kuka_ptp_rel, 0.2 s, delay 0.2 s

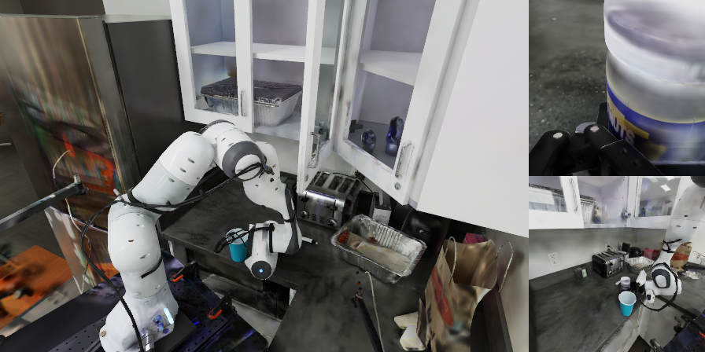R joints -24 44 7 -131 124 122 2, 548 8 49, 74 53 -41, 57 -82 -3, 69. Camera -224 -656 943, 65 58 -49, 67 -74 0

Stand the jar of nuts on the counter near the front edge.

PTP_REL {A1 0.09, A2 0.87, A3 -0.15, A4 0.48, A5 0.27, A6 -0.18, A7 -0.39}
GRIP(28.2)
